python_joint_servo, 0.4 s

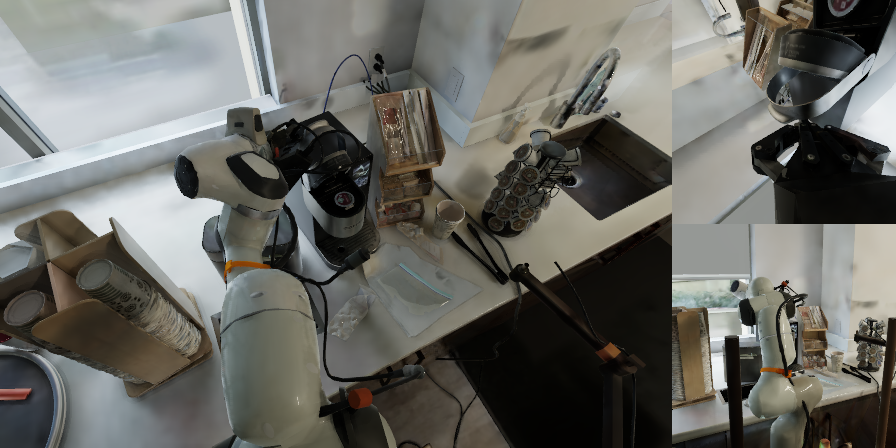R joints 2 24 -18 -76 -56 137 12, 794 -278 420, 50 -76 -42, 18 57 -80, 0. Camera 197 -61 958, 51 -27 -82, -47 -89 0
arm.servo_j([0.038, 0.414, -0.309, -1.321, -0.973, 2.390, 0.218])
arm.gripper.move(0.000)

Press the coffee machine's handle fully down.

arm.servo_j([0.109, 0.153, -0.392, -1.669, -1.215, 2.439, 0.776])
